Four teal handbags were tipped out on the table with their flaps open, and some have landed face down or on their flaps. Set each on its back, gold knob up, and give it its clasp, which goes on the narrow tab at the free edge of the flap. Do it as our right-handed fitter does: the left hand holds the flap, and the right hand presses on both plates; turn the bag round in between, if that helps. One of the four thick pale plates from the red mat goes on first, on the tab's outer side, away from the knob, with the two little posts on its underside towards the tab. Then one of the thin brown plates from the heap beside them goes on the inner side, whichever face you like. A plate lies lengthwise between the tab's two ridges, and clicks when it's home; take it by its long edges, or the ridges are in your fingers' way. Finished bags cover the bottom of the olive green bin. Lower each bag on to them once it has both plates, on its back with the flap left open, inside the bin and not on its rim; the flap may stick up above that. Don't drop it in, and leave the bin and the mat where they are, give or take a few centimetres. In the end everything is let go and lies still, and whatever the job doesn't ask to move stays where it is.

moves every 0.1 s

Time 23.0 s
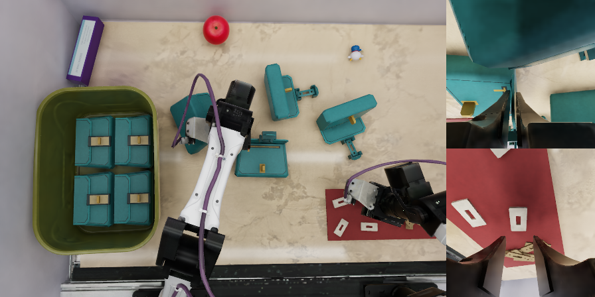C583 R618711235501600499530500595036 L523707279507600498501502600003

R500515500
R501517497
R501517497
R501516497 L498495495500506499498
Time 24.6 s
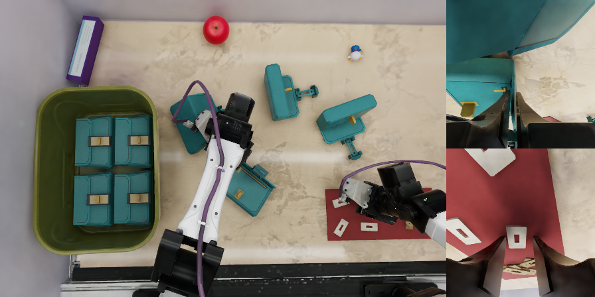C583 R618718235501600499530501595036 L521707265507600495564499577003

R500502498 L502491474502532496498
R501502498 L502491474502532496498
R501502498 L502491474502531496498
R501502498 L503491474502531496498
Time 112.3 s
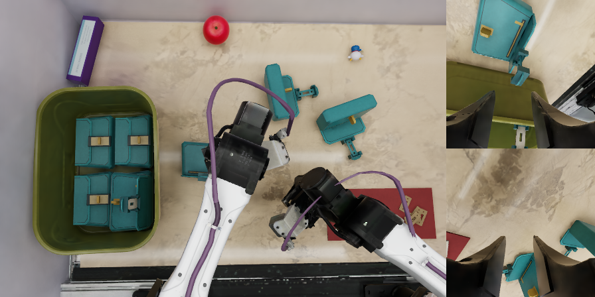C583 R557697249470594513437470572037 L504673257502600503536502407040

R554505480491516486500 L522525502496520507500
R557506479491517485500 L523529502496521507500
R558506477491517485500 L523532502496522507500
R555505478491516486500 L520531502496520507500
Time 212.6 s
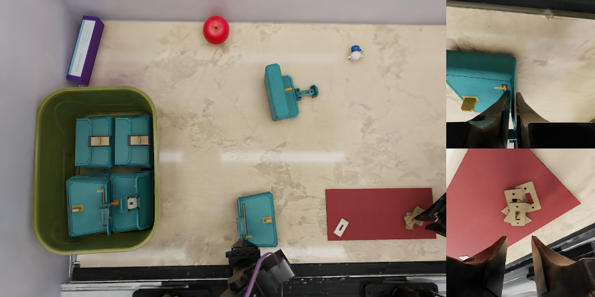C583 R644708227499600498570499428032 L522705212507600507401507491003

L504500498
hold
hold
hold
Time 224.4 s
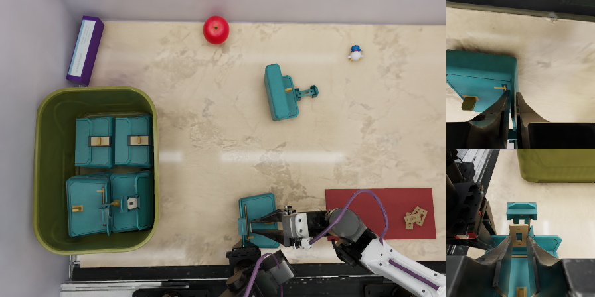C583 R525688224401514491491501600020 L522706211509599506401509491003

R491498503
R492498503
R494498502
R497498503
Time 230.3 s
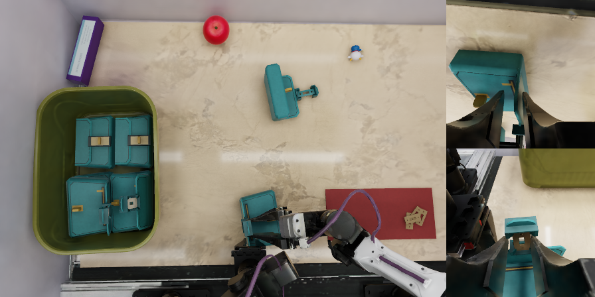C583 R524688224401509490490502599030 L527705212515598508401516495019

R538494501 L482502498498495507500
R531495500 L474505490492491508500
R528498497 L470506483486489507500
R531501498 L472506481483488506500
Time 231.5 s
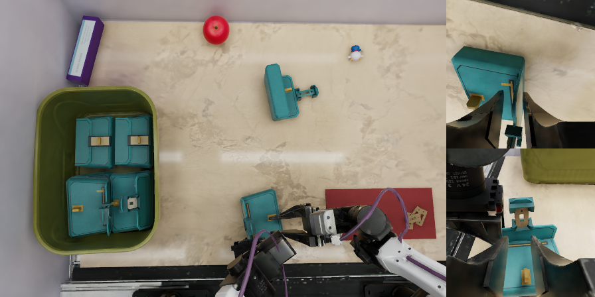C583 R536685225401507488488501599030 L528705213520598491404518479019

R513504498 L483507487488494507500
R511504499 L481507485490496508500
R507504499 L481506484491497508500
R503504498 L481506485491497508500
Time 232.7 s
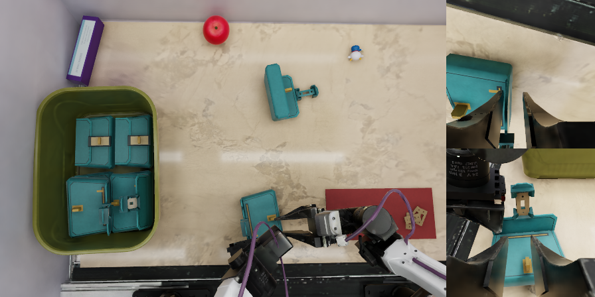C583 R539686225401508488488501599030 L524706210515597483404510474019

L497501498
L498501499
hold
hold
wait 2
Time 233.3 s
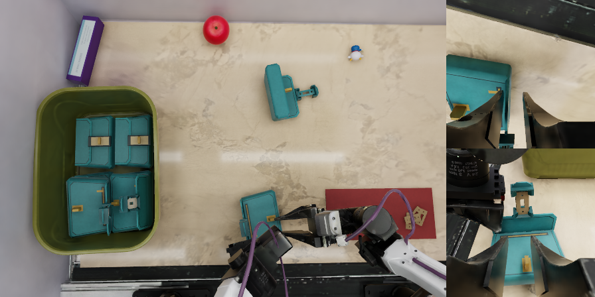C583 R539686225401508488488501599030 L524706209514597482404509474019

R510500508501503499540 L499501500500500500481
R520501516501506498540 L499501500500500500481
R527503528501508497540 L499501500500500500488
R529506535501508496518
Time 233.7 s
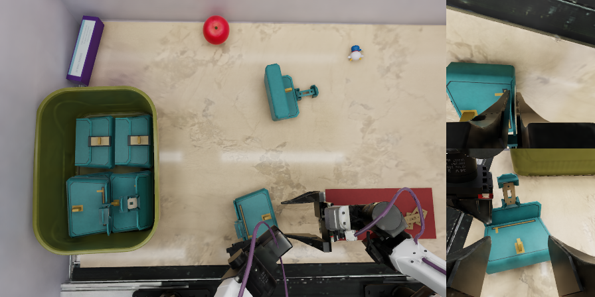C583 R545685230401509496496500600077 L524706209515597482404510474003

R526510537501507495513
R523510539501505495500
R520507542502503495500
R520509543501503495500
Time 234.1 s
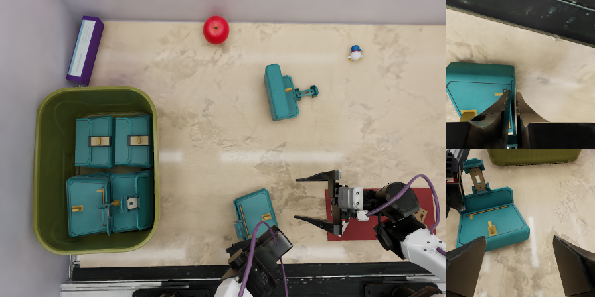C583 R552686243401513505504498600085 L524706209515597482404510474003

R515512530499501496500
R515515528498500496500 L494494502500498500498
R516515529498500496500 L488488504500495500498
R519512539499501497500 L484481505500492500498
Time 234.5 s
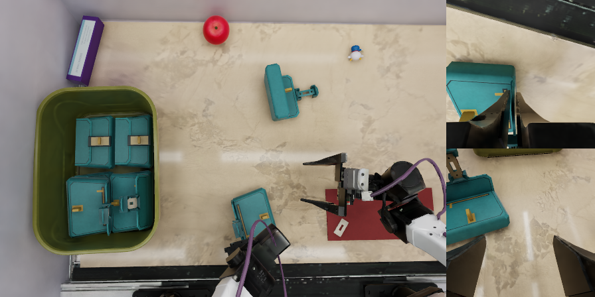C583 R557688253402516508508497600085 L521705210514597481405508471003

R516510531 L487481505501494499498
R517512529 L491475506503493498498
R517512529497498498500 L495471510504492497498
R520512537498499499500 L495466513505489496498
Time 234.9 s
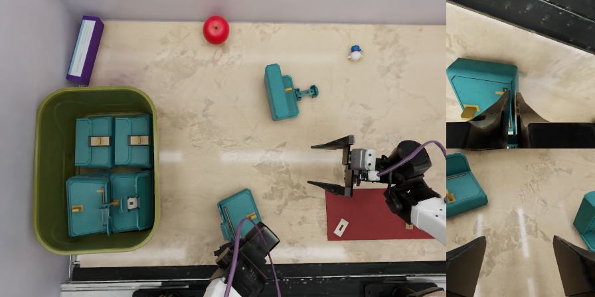C583 R563690264402518511511496599085 L515702209512597479407504464003

R516510529 L500468515506491495498
R516512526497498499500 L502465517507489494498
R516513527497497500500 L502463518507488494498
R520511536497498500500 L500458521508485494498
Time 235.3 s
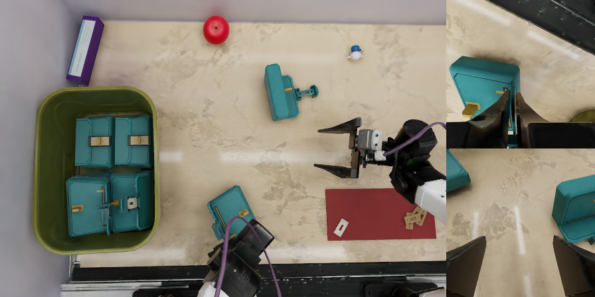C583 R568691275403519513512495599085 L512696211514597481412504453003

R518512528497498501500 L502463519508487494498
R518513525496498501500 L503463519508487495498
R516513525496497502500 L503463518507486495498
R519512534497497502500 L502459521508483495498
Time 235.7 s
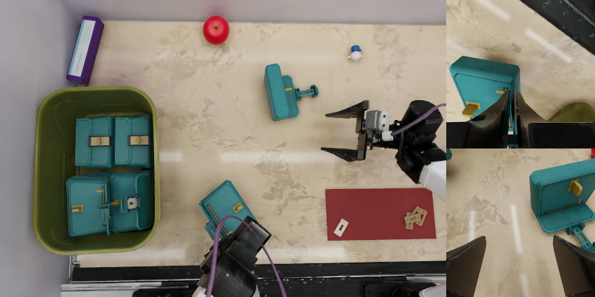C583 R573693286403519514514495599085 L511689213517597484419505442003

R517511526497497502500 L503464520508486495498
R518512525496497503500 L503465520508486495498
R517512524496496504500 L502464520508485495498
R519512532496496504500 L502460523508483495498
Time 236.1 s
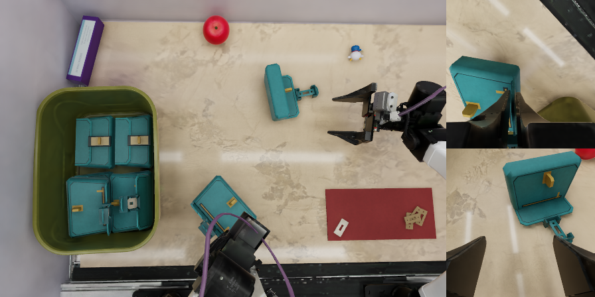C583 R579694297403519515514494599085 L510682216520597488428507431003

R517512524496497504500 L503465521508486495498
R517514522495497504500 L503467521508486495498
R516514522495496505500 L502470521507485496498
R517514531496496506500 L501466524507482496498
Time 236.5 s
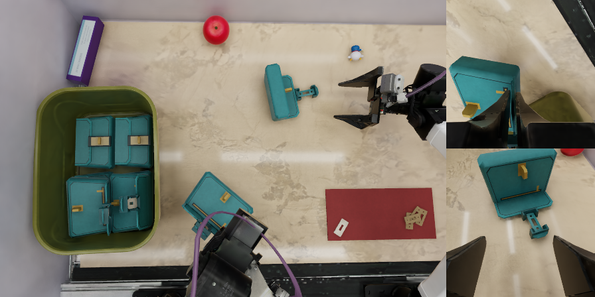C583 R584696308403517515514493599085 L509676219523597492438508422003

R515514522496496506500 L503470523508486496498
R502523513494494506500 L502469525508484495498
R488530509494492506500 L501469525508482495498
R479530510495491505500 L501467527508482495498
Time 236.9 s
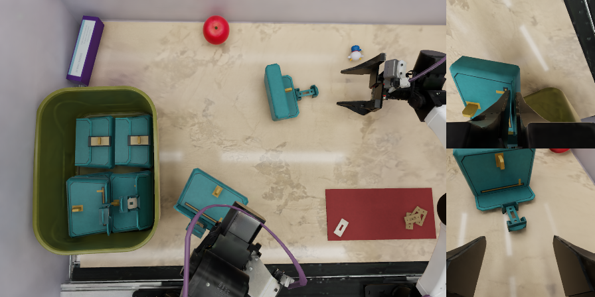C583 R587700317402515513512493599085 L508670223525597497451510413003

R483526503494492504500 L500464532509479495498
R485517494494493504500 L498462534509476494498
R490507489495495504500 L495461537509473494498
R494502489496496504500 L494460538509471494498
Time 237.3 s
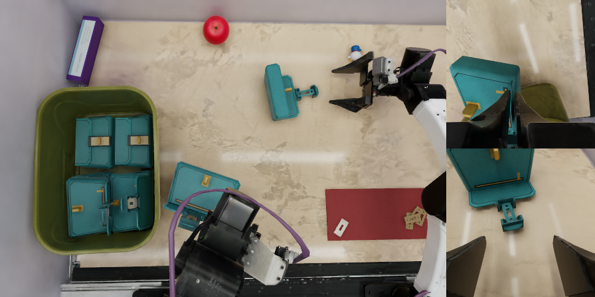C583 R584706318402515510509496600085 L506662230528596505473513405003

R495502491497497504500 L493461538509471493498
R495499492497497504500 L493462538509471493498
R496500493497497504500 L491464539509471493498
R497498496499498503500 L490464539509471493498
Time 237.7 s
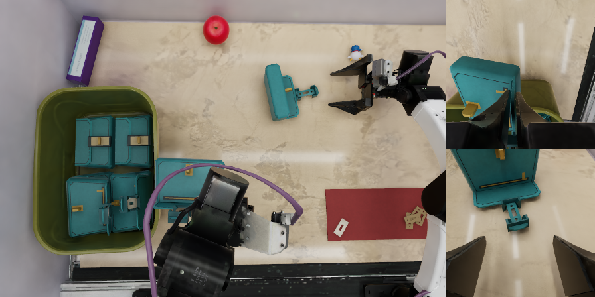C583 R584706317401513507507498600085 L503655239529595514501515401003

R497498498 L489465540510471492498
R498500499 L487465540510470492498
L486466541510470492498
L485465541511471492498
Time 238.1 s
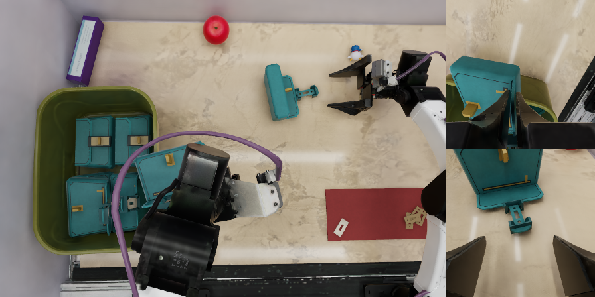C583 R583706316401511506506499600085 L498649248528593524530515406003

R500498501 L484467541511471492498
L482468540512471492498
L481468540512471492498
R501497501 L480469541513471491498
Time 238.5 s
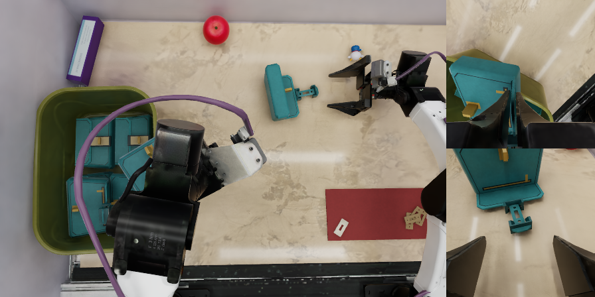C583 R583707316401511506506499600085 L492645257526591533556514418003

R501497501 L478469541513471491498
R501497501 L477470541514472491498
R501497501 L475471541514472491498
R501497501 L475472540515472491498
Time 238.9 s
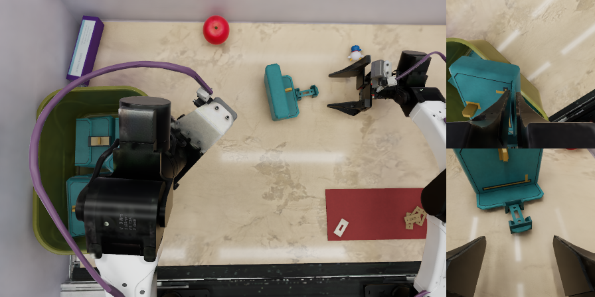C583 R583707316401511506506499600085 L485642265522588542577511437003

R501497501 L473473540515472491498
R501497501 L472473541516472491498
R501497501 L470473544518472491498
R501497501 L469474544519472491498
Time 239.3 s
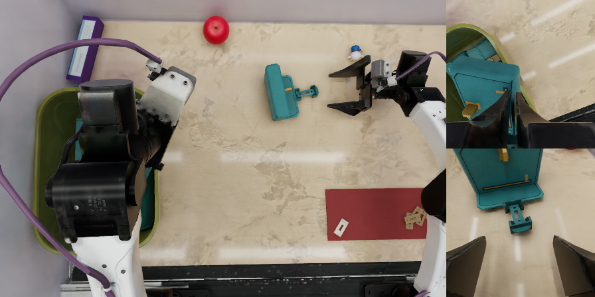C583 R583707316401511506506499600085 L477641271517586548590506458003

R501497501 L468474544519472491498
R501498501 L467473545520472492498
L466481547518473492498
L466489547515474492498
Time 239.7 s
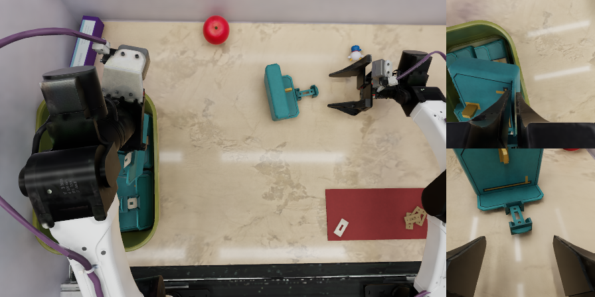C583 R583706316401511506506499600085 L467643279510584554599497487003

L475487539514481495498
L484496535510488498498
L493504530506494500498
L495511529504497500498
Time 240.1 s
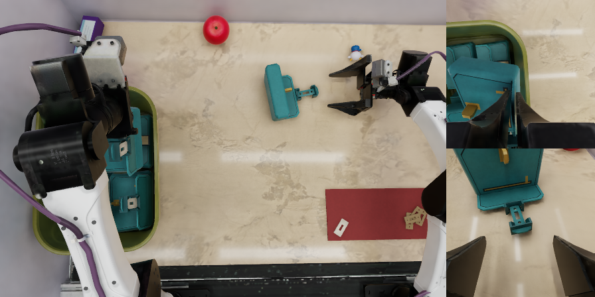C583 R583706316401511506506499600085 L462650284507586550600491500003

L496506527505498501498
L496511525503499501498
L497513523502499501498
L497510522503499501498
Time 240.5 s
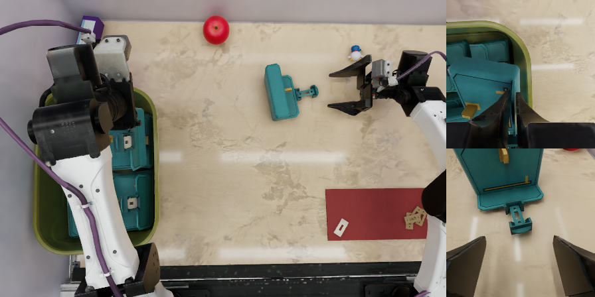C583 R583706316401511506506499600085 L461661287509590542599489502003

L498516521501499501498
L498519521500500501498
L498520520499500501498
L498521520499500500498
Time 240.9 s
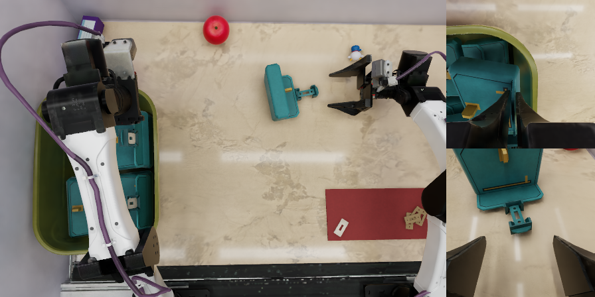C583 R583706316401511506506499600085 L461672289511594532599487503003

L498518518500500501498
L499512515501500501498
L499501514504500501498
L499497515506500502498
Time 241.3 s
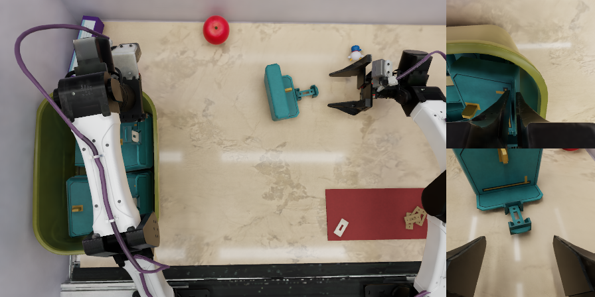C583 R583706316401511507506498600085 L461681290513596524599486505003

L499496515506500502498
L499497514506500502498
L499497514506500502498
L499497514506500502498
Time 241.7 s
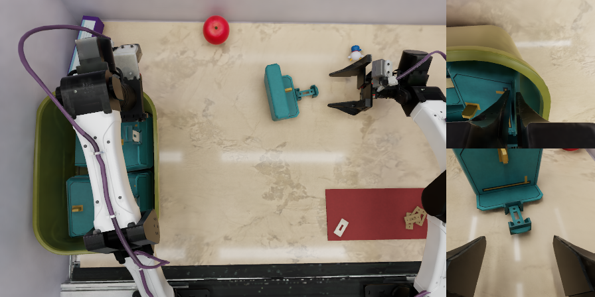C583 R583706316401511507506498600085 L461683290513597523599486505003

L499497514506500502498
L499500515505500501498
L499502515505500501498
L499501515505500501498
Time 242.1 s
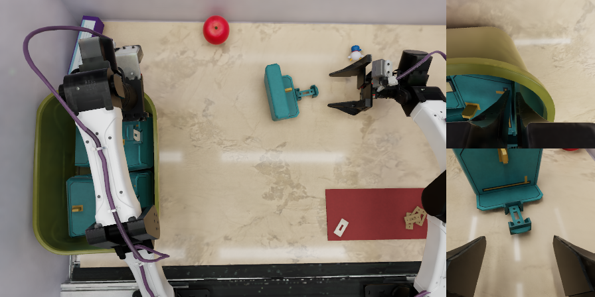C583 R583706316401511507506498600085 L461687291513597520599485505003

L499495513506500502498
L499491513507500502498
L499489513508500502498
L499488513508500502498
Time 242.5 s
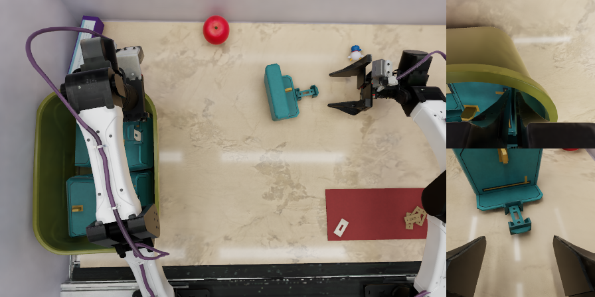C583 R583706316401511507506498600085 L461688291514597519599485505003

L499488513508500502498
L499487513508500502498
L499488513508500502498
L499488512508500502498
L499491509506500502498
L499492505504500501498
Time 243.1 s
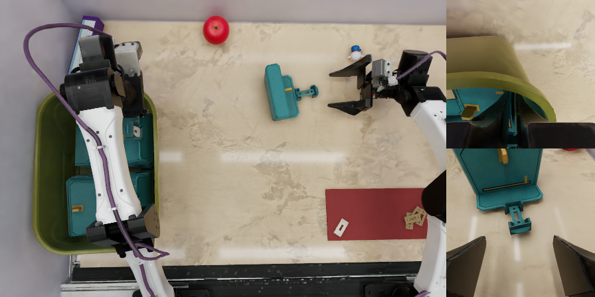C583 R583706316401511507506498600085 L460687294513596524599486505003

L500492501
L500492499
L500493499
L500493499
L500493499
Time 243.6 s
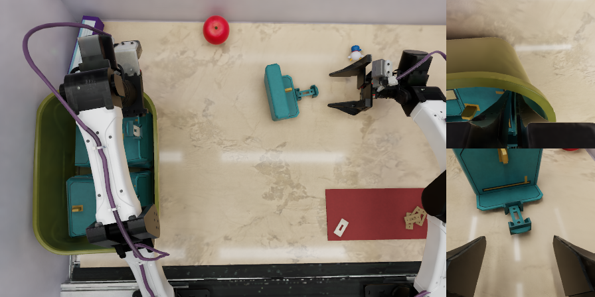C583 R583706316401511507506498600085 L460687294512596525599486505003

L500494499
L500497499
hold
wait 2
R494503501 L501506499498500500498
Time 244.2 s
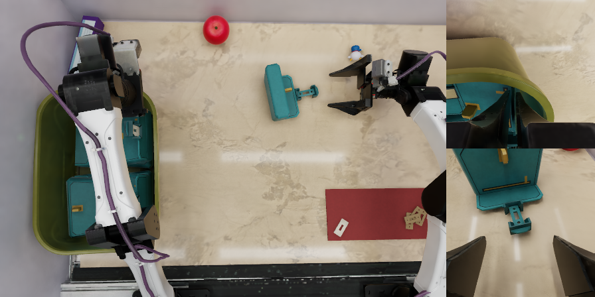C583 R583706316401511507506498600085 L460685294512596526599486505003

R487506502 L501512499496500500498
R480511503 L502519500495500499498
R473518501 L503526500493500499498
R473518501 L503537499491500498498
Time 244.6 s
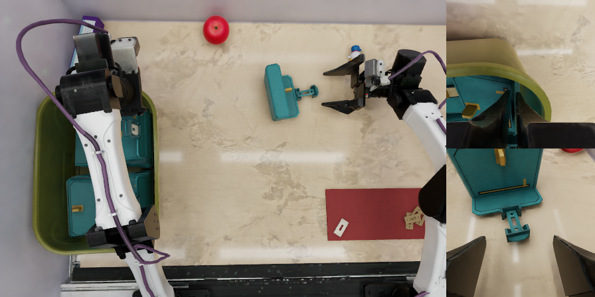C583 R578707317401511506506497600085 L460683295511595528599487504003

R477518502 L504542498489500498498
R484519501 L504540498490500498520
R489524500496502499500 L504537499491500498520
R494527498494502499500 L504533499491500498518
